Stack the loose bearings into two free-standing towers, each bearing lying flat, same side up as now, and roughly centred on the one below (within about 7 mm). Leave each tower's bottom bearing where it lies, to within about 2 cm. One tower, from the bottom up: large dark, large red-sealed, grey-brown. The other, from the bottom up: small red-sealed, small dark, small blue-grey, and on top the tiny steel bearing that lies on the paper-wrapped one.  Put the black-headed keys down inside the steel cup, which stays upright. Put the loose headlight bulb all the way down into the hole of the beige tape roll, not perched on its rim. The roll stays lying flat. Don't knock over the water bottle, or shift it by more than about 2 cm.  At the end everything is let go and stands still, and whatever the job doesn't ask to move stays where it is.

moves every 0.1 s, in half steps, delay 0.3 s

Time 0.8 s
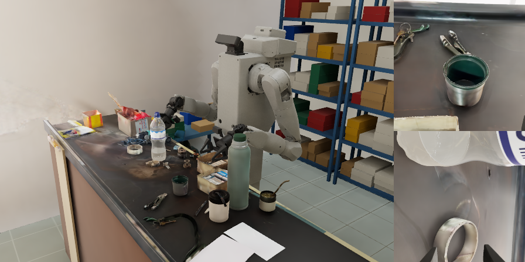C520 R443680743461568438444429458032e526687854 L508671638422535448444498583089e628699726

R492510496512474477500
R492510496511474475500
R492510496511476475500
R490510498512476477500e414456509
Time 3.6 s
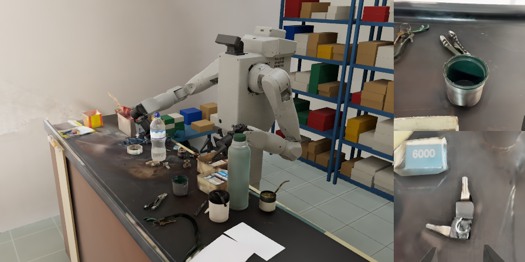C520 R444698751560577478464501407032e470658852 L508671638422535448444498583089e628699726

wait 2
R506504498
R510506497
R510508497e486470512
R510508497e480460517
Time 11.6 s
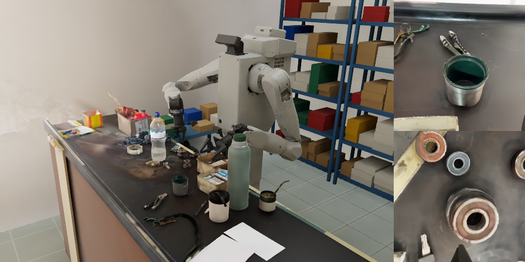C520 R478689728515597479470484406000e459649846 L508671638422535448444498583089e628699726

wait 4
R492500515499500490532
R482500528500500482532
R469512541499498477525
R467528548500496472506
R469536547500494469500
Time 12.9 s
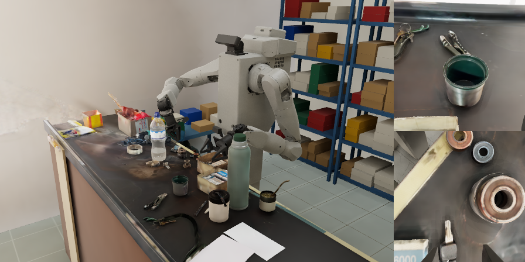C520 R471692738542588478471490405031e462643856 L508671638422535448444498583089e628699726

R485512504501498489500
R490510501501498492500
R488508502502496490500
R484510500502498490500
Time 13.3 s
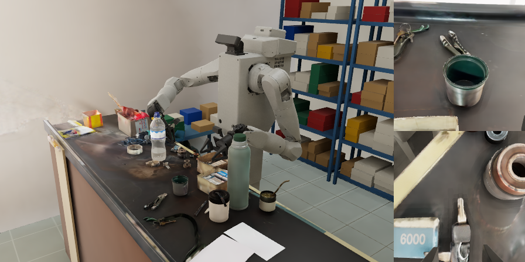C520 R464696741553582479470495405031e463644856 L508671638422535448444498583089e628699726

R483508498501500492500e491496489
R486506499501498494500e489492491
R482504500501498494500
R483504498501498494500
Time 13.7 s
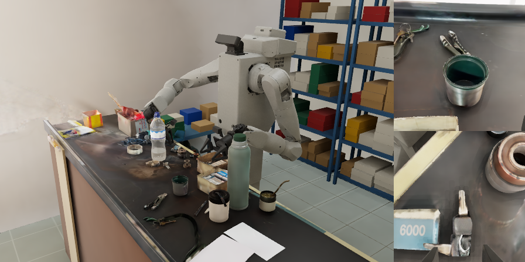C520 R462697742559579481471498404031e462645854 L508671638422535448444498583089e628699726

R490504498
hold
Re494490499
Re496490501
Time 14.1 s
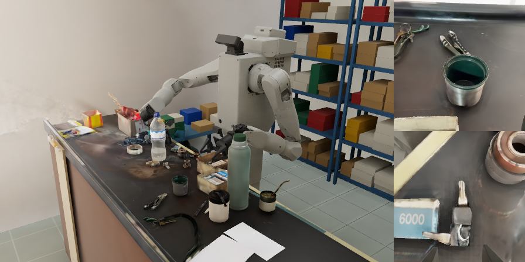C520 R459698742561577482472501404031e461644853 L508671638422535448444498583089e628699726

hold
R496498501
R503504503
R503506503
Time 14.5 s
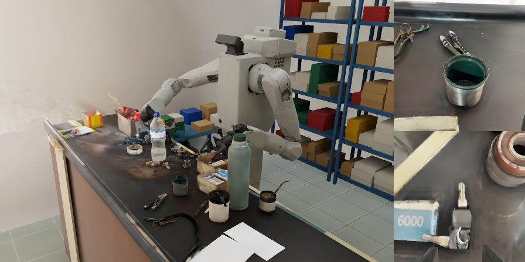C520 R459698741562577483473500404031e460644852 L508671638422535448444498583089e628699726

hold
hold
hold
R510502497502500506500
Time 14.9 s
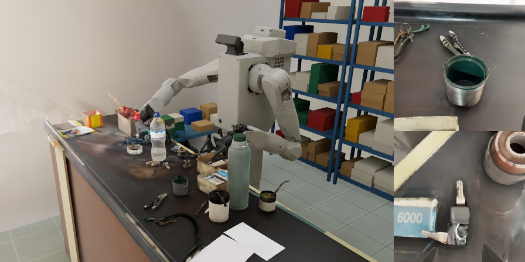C520 R459698742562577483473500404031e460644852 L508671638422535448444498583089e628699726

R519504495504498515500
R526506494507496520500
R528502490505496522500
R525502489505498522500
R522502492504498520500
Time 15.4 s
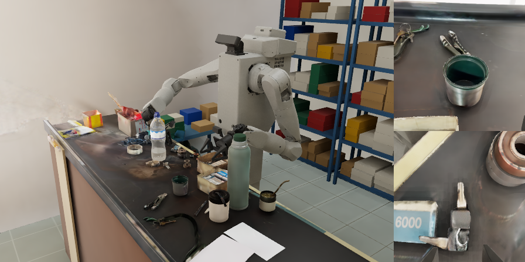C520 R462699741555582486474501403031e460644852 L508671638422535448444498583089e628699726

R518504493503498516500e491490495
R510502494502498509500e491488495
R499500496501500507500
R495504494501502510500
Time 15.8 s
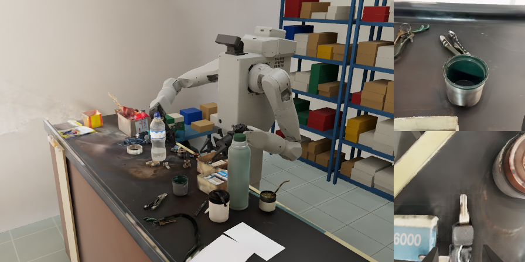C520 R467701740544589490476501403031e460643852 L508671638422535448444498583089e628699726

R500510497502500509500
R505512496502500509500
R505510496502500506500
R503502497
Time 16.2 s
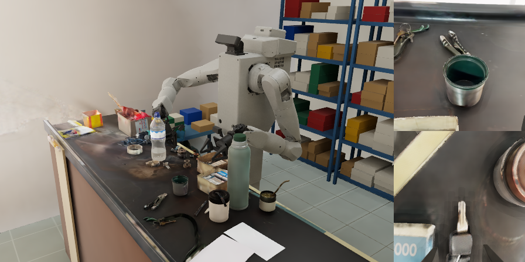C520 R467702740539592491476500403031e459643851 L508671638422535448444498583089e628699726

hold
hold
hold
R500506497
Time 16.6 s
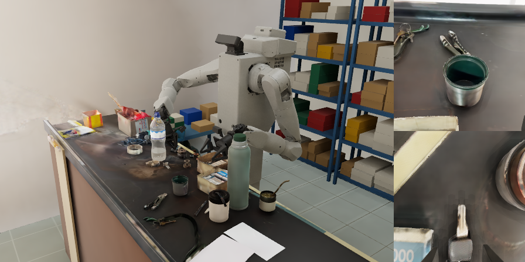C520 R468704739537593492476501403031e459643851 L508671638422535448444498583089e628699726

R500512497
R502510499
R502512499
R499514498
R500512500
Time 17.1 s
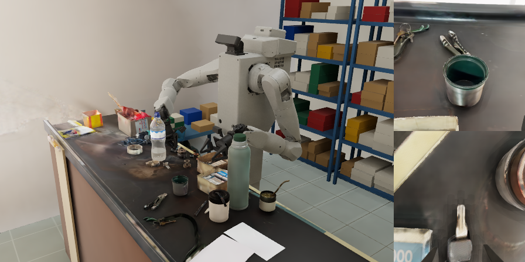C520 R468704739536593492477500403031e459644850 L508671638422535448444498583089e628699726

R503514500
R503516500
R503514500
R504516502
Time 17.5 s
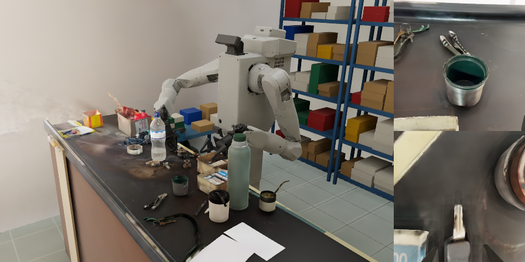C520 R468706739536593491476500403031e459644850 L508671638422535448444498583089e628699726

R501516502
R501514502
R503514500
R500500500
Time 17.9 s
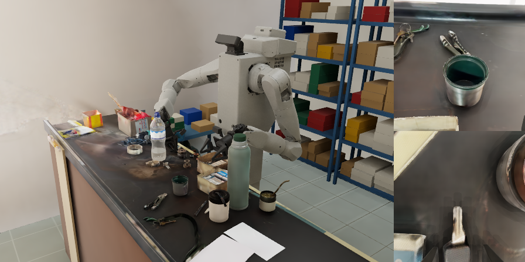C520 R468708739536593491476500403031e459645850 L508671638422535448444498583089e628699726

hold
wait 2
R501502502500500500469
R500502500500500500469
R500502500500500500480
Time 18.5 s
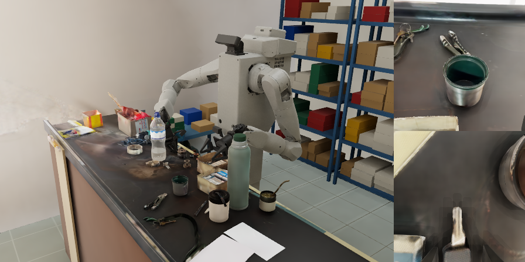C520 R468709739536593492476500403031e459645850 L508671638422535448444498583089e628699726

R500502500500500500480
R500502500500500500480
hold
hold
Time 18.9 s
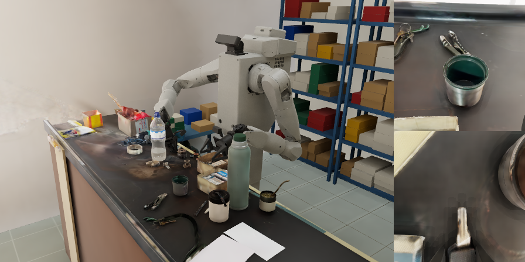C520 R468709739536593491476500403021e459645850 L508671638422535448444498583089e628699726

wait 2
R497480500
R496460501500502500490
R508444494498508507490
R520436486496514514490
R539442481497516518490
R549452477497518518490
R550456469497518518490
R548456460498514517490
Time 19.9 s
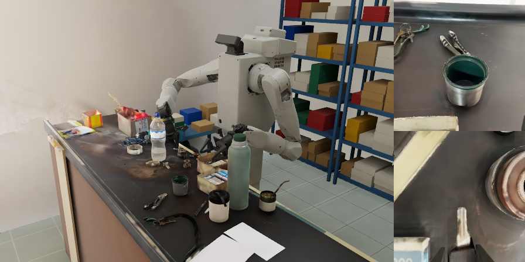C520 R471699737528595488467498405021e458643850 L508671638422535448444498583089e628699726

R537458448499510514490
R525456437498506510490
R515460430499504508490
R508464428501502507490
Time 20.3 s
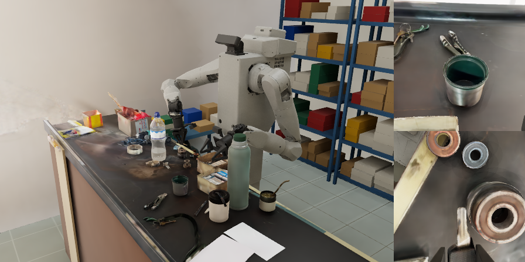C520 R480692730515598485457493410021e456645844 L508671638422535448444498583089e628699726

R501466426501502504490
R498466426501500504490e461484410
R494468427503500503490e461472410
R491466424503498503490
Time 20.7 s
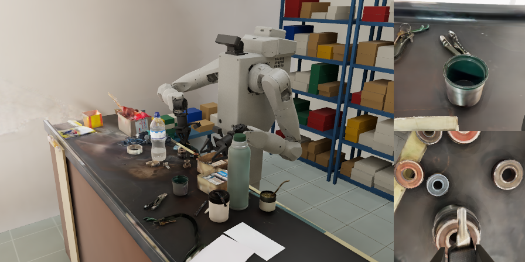C520 R482686718511598486455493411021e451648828 L508671638422535448444498583089e628699726

R486464421501498502490
R490468425501498502490
R491474430503496500490e473456421
R491474430503496500490e471446422
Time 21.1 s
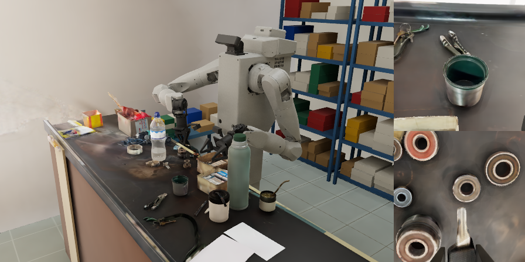C520 R481682704509599489456494410021e445645812 L508671638422535448444498583089e628699726

R485470426504496502490e475444420
R477464420
R486468423501496502490
R492478431e491454424
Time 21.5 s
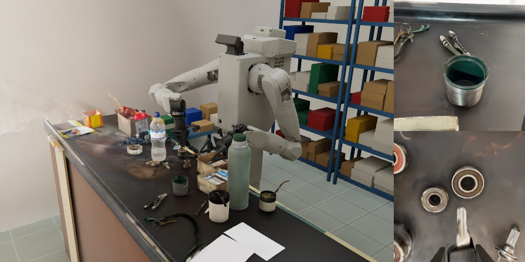C520 R479681692510599494457499409021e442640797 L508671638422535448444498583089e628699726

R493480430504496502490e491444424
R489474428504496505490
R489466421499498506490
R495476426502498506490e504450424
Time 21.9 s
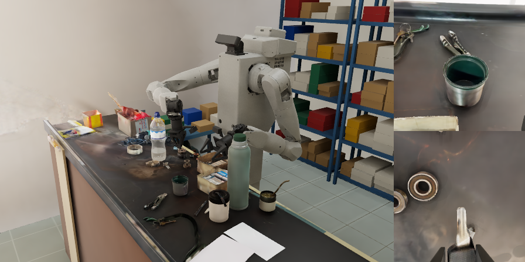C520 R477679679510599497459501409021e440633782 L508671638422535448444498583089e628699726

R496486430504498507490e505444425
R494482427502498509490
R496478423499498508490
R498484423501498510490
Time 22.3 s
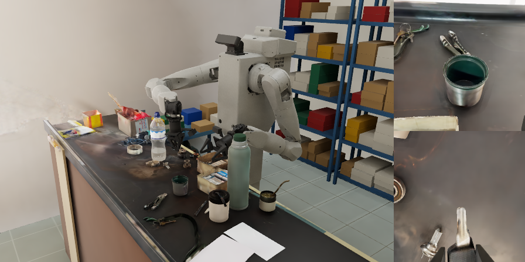C520 R474676665506600500460503408021e441626768 L508671638422535448444498583089e628699726

R502492425500500513490e522456424
R505496428500500516490e527454426
R505494428498502520490
R510494424498502523490
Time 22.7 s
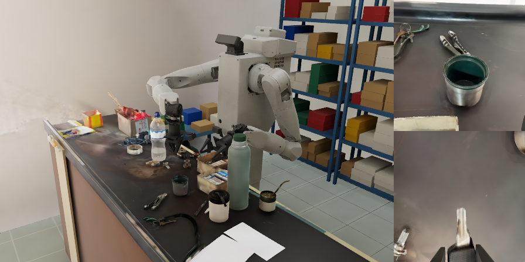C520 R473675650499600500460499408021e445620754 L508671638422535448444498583089e628699726

R513504429499502524490
R518512431499502524490
R515504456499500514490
R513500463497500513490
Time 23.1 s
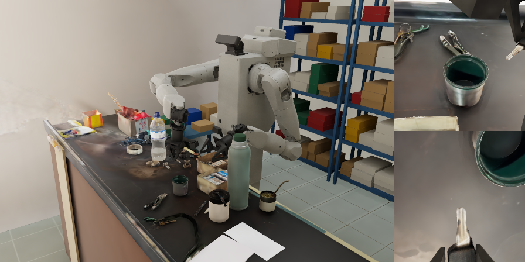C520 R473676636484599500460493409021e451615740 L508671638422535448444498583089e628699726

R503500463499502514490
R499502459498502517490e535512461
R510500471499500511490e527518473
R516508482
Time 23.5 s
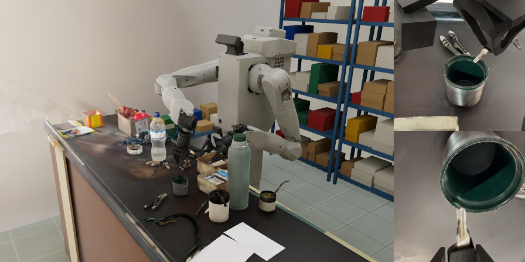C520 R474679628473596500460489409021e458615731 L508671638422535448444498583089e628699726

R510514487501502502490
R503514487499502506490
R504510489499502506490
R504506489501502504490e515520490
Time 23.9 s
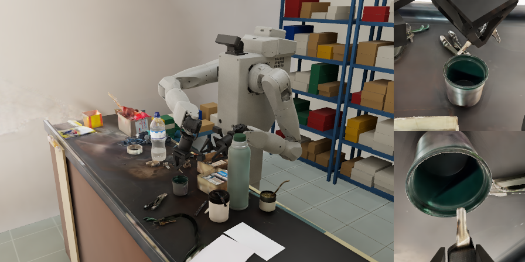C520 R476680622467595499461485409021e463616726 L508671638422535448444498583089e628699726

R505506488e517524489
R511514491501500502490
R508508494
R505502496
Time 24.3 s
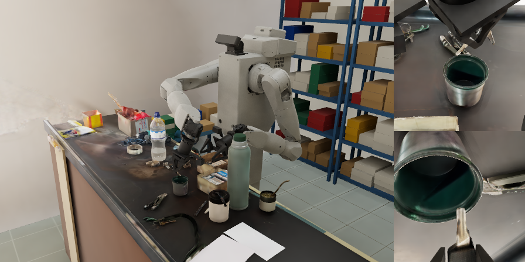C520 R475681620463593499461483410021e466618724 L508671638422535448444498583089e628699726

hold
hold
hold
R503502500
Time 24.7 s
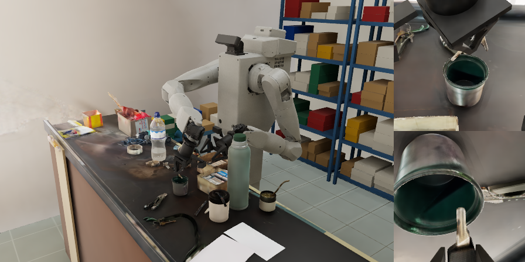C520 R476683620462593500461484409021e468620722 L508671638422535448444498583089e628699726

R507508499
R507510499
R508512501
R508514501e507526502
R504512499e505528503
R508520504
R504520505
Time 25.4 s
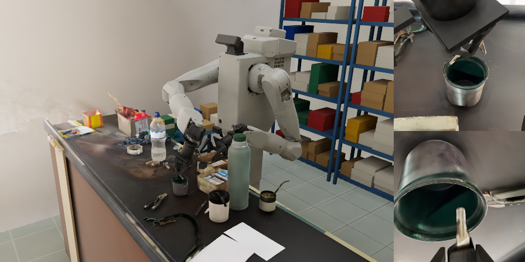C520 R476685619461592499462483409021e468622722 L508671638422535448444498583089e628699726

R503514500
R503514500
R503516500
R503514500e505524503
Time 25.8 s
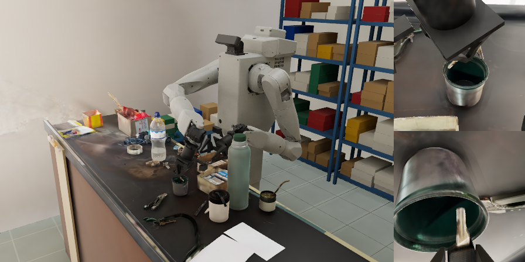C520 R478687619463593499461484409021e469625723 L508671638422535448444498583089e628699726

R501514502e507526505
R505520503
R503518503
R501514502
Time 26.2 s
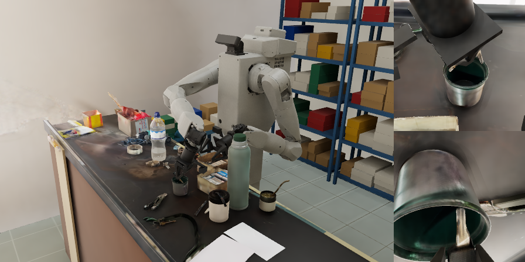C520 R477690619462592499461483409021e470628723 L508671638422535448444498583089e628699726

R501514502
R503514500
R502516499
R502516499e508522504
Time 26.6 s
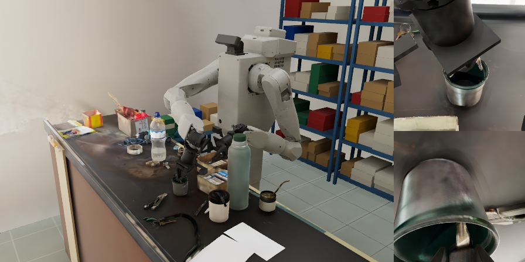C520 R478692620463593500461484409021e471631723 L508671638422535448444498583089e628699726

R503514500e508524504
R505512503
R504506502
hold
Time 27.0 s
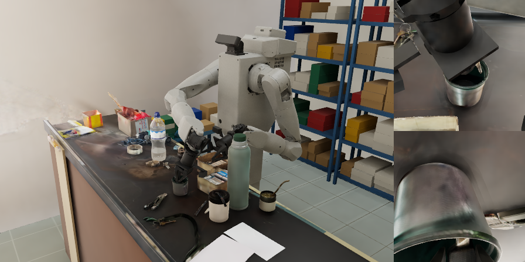C520 R477695619462592499461483409021e472633723 L508671638422535448444498583089e628699726

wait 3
R500498500498500501514
R500498500498500501507
R498500501500500500506
hold
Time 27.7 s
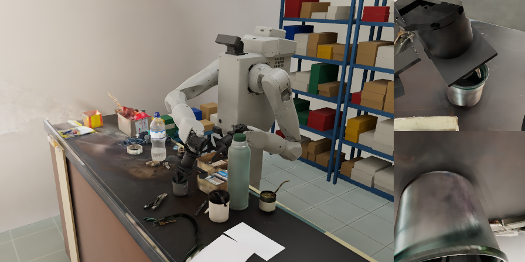C520 R478696619462593499461484409021e472634723 L508671638422535448444498583089e628699726

hold
hold
R506470501 L503504510502510499500
R508440501 L505508519503522495500
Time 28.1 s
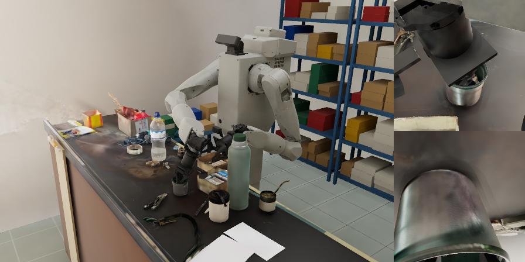C520 R478696619462592499461483409027e472634723 L508671638422535448444498583089e628699725

R505442496 L510508515502518493500
R497434500494500499500 L513508510499518493494
R500436516497502497500 L509508524502526493494
R498440523499502496500 L509512526504526492500e558482438
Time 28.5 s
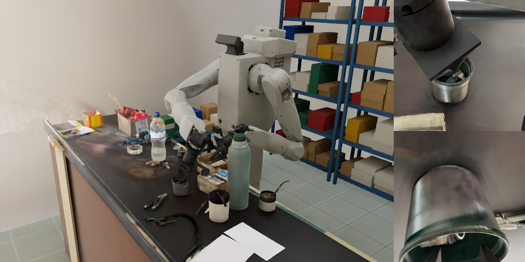C520 R480688619462593499462483409027e471631724 L509672640418537457453498588089e632698721

R491448536494502490500 L513510518499524490493e562478427
R488458554490502482500 L511510522499526490492
R480472564492502481500e434486574 L511510522501524492500
R474480569492504484500e435486578 L511510522501524492493
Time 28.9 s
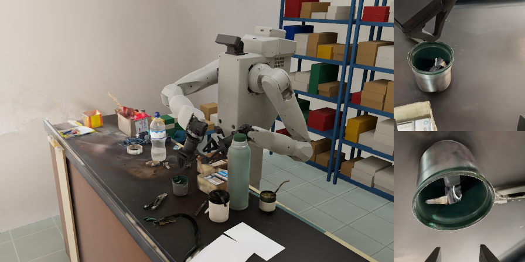C520 R481677623466594496461482409027e464626728 L510673645413541472468497595080e641695711

R477478572492502484500 L509512524501526492493e551464418
R484474565492500484500 L510512521499526490500e551460411
R484478565493502485508 L510512521498528488493e545456407
R486490574494502487508e457498580 L508510522497528490493
